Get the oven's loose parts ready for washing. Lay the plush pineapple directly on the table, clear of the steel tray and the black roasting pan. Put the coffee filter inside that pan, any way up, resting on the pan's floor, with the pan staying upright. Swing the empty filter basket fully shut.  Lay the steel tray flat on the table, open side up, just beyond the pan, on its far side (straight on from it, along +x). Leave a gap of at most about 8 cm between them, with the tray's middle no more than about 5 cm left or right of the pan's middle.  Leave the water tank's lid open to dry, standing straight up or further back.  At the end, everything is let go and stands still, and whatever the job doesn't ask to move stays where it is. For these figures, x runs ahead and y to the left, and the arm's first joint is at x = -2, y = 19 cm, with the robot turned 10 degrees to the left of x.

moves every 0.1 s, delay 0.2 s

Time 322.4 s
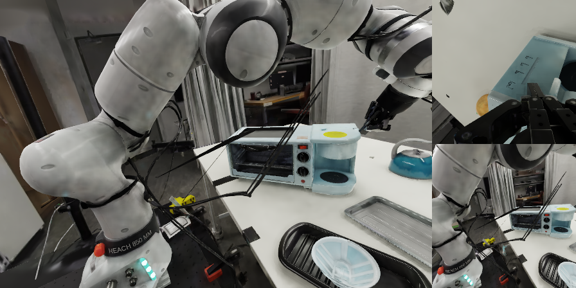C518 R615556393488582557457547423000e507481334

R491488510
R491486513500503497500
R493484515500505494500e483473490
R494481517500506491500e479468489
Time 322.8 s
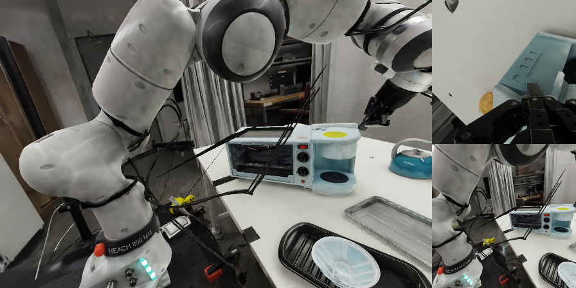C518 R615553394490582557457548423000e505479333

R494479516500506490500
R494480516500507489500
R495482517501507489500
R494487516500507491500
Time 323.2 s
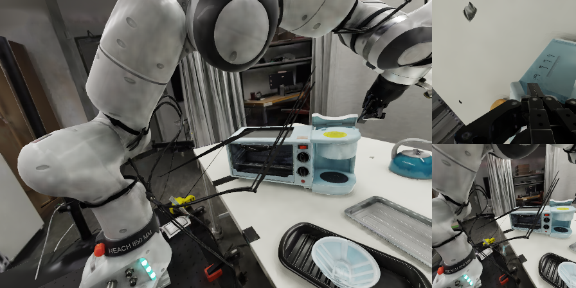C518 R618548399502582558458553426000e502474332

R493491513500506494500
R491493511501504496500e489486494
R490494509501503498500e491490493
R491495510
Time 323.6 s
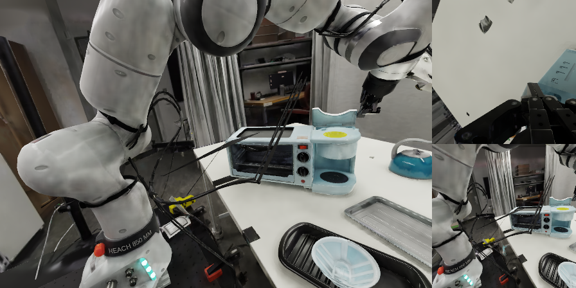C518 R621545403513581557460557428000e499470332

R492495511500502500500
R493495514
R493496514500502500500
R493496513
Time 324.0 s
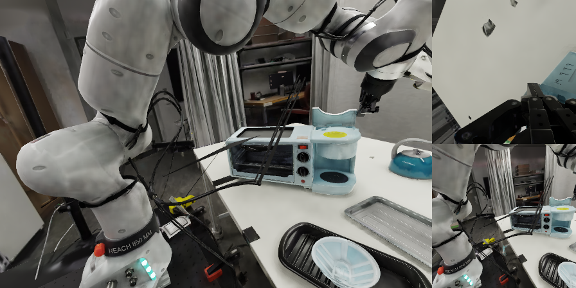C518 R621544404516581556460557428000e499469332

R492497511
R491497510
R491497510
R491497510
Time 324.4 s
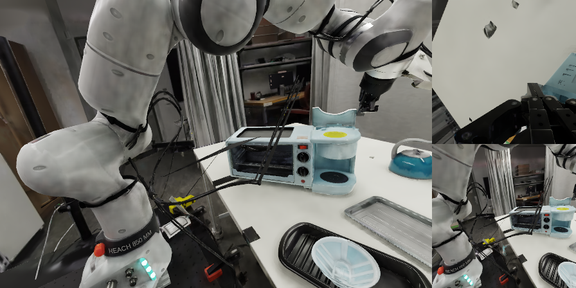C518 R621544404516581556460557428000e499469332

R491497509
R490497508
R490497507
R490497507
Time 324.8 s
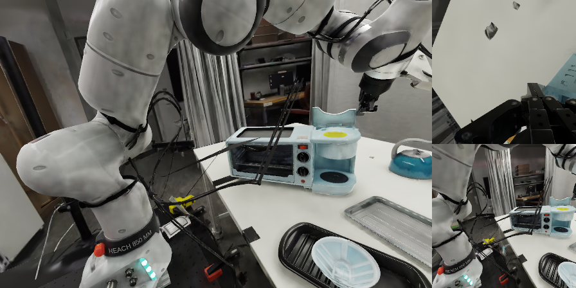C518 R622544405518581556459557429000e499469332

R490497507
R490497507
R490497507
R490497507
R491497508
R492498509
R494498510
R495498510
R495498510
R495498510
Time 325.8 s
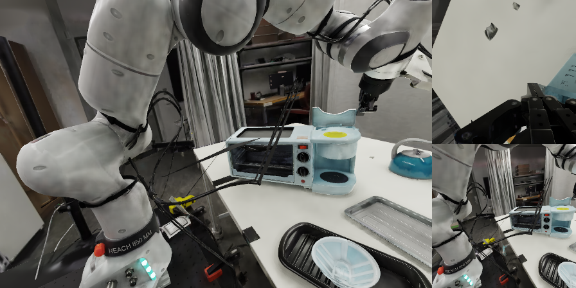C518 R622544405518581555459557429000e499469332

R495498510
R495498510
R495498510
R495498510
R495498510
R495498510
R495498510
R495498510
R495498510
R495498510
R495498510
R500498506
R505498503
R508495497
R511493491
R507485480500500502500
R504479470499502501500
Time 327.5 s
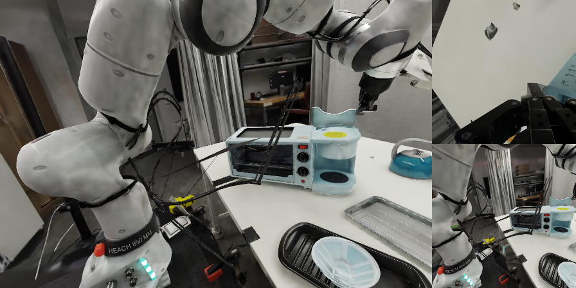C518 R622543405517582555459557428000e499469332

R495477461493506502500
R485475456488510503500
R484482464489509502500
R480486465486509502500
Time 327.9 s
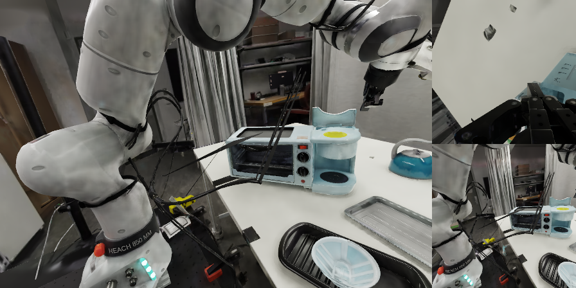C518 R621538399517584552456554428000e496466332

R479490465486510502500
R480492463486510503500
R486494470489508502500
R488494473490506501500
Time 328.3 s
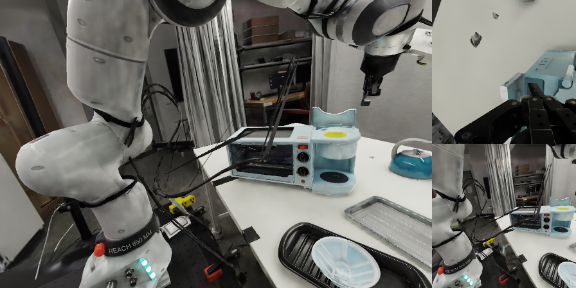C518 R615533393519589541448545427000e490459333

R491495475491506501500
R492496477492506501500
R493496478493505501500
R494496480493504500500
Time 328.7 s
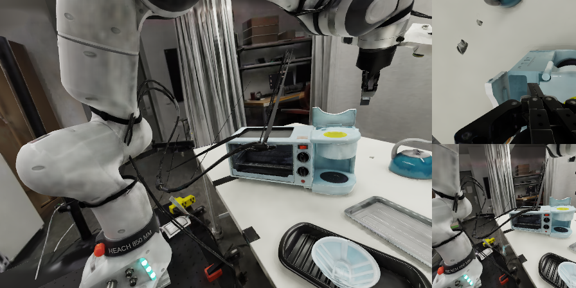C518 R612532389519592533443538427000e485455334

R495495481493504500500
R495495481494504500500
R495495482494504501500
R497496484495503500500
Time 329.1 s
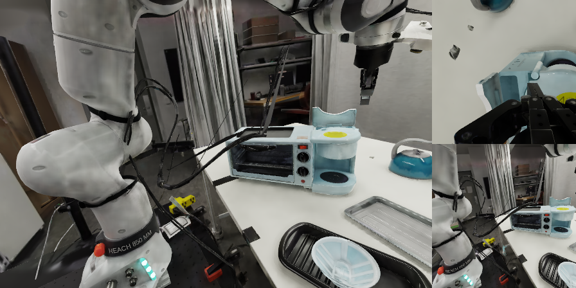C518 R609531386519594528441534427000e483453335

R499497486496502500500
R501498488
R502499489
R503499489
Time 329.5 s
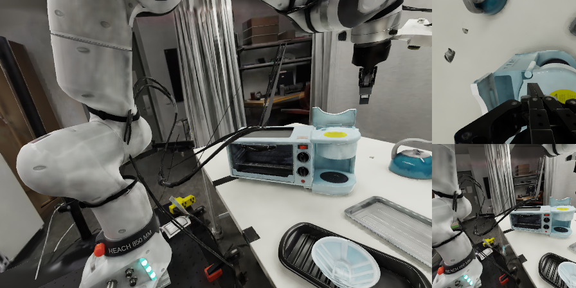C518 R608530385519595525439532427000e481452336

R503499490
R503498492
R502498495
R501498498
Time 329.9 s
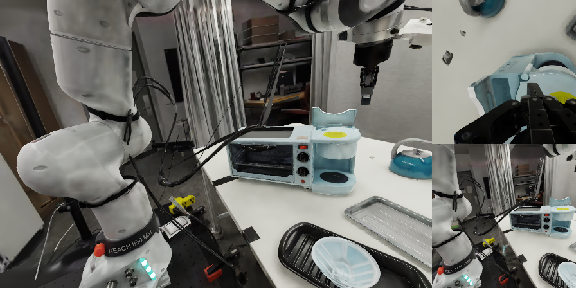C518 R608530382520595524439531427000e481452336

hold
hold
hold
hold
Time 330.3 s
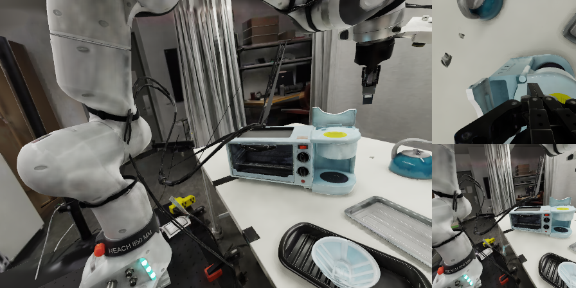C518 R608530382520595523439530427000e481451336

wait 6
R502500501501500500540
R502500501501500500540
R501500501501500500540
R501501501501500500540
R501501501501500500540
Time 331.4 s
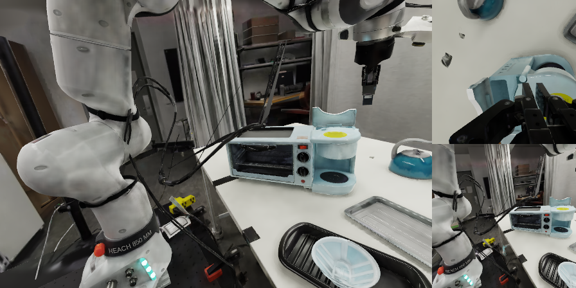C518 R608529382520595523439531427020e481451336

R501501501501500500540
R501501501501500500540
R501501501501500500540
R501501501501500500534
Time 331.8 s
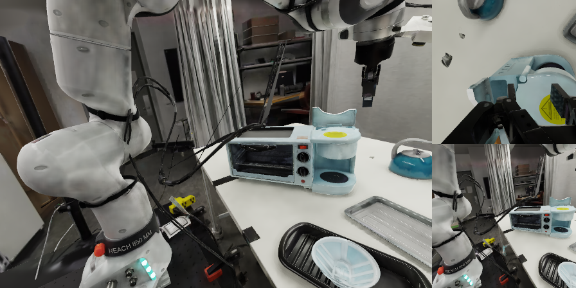C518 R608529382520595523439531427054e481451336

R501500501501500500525
R501500501501500500517
R501499501501500500508
hold
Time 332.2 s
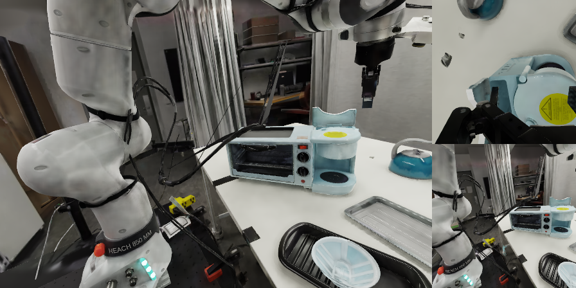C518 R608530382520595523439530427088e481452336

hold
hold
hold
hold
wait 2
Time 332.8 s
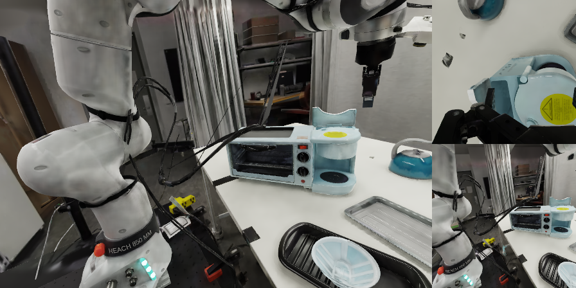C518 R609530382520595524438531428088e481452336

hold
hold
hold
hold
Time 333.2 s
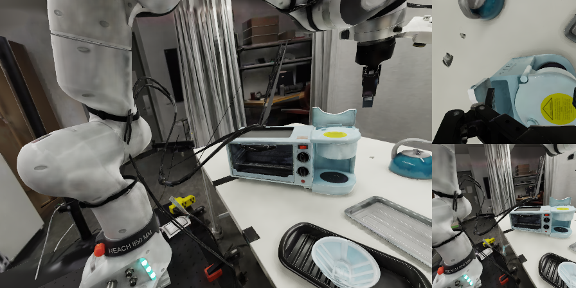C518 R609530382520595524438531428088e481452336

hold
hold
hold
hold
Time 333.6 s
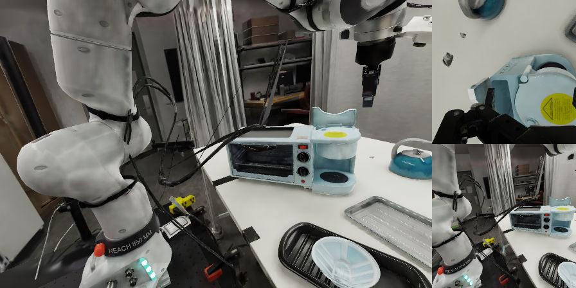C518 R609530382520595524439531427088e481452336

hold
hold
hold
hold
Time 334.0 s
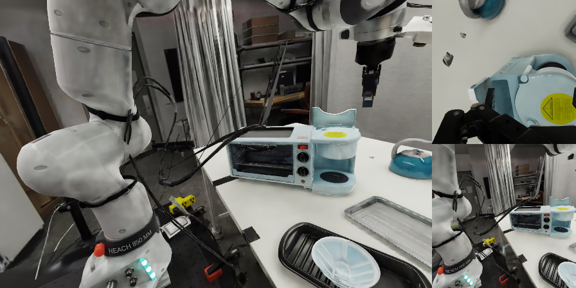C518 R609529382520595524439531427088e481452336

done
